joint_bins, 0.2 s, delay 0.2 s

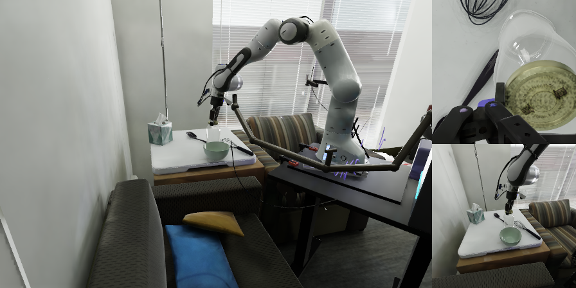R joints 13 33 -5 -107 11 148 -27, 668 105 164, 14 7 -99, -45 89 0, 65. Camera -276 1161 584, 61 -70 -36, -75 -66 1

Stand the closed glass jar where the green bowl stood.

129 125 127 128 127 124 129 77
